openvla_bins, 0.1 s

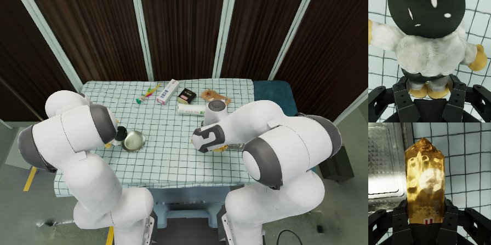R 132 110 1141, 1 54 84, -17 83 -53, 47. L -436 77 1174, 0 53 85, 12 84 -53, 57. Camera 1123, -1 -52 -85

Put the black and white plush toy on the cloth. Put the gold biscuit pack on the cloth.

121 132 126 128 128 127 20 121 130 127 128 124 123 54
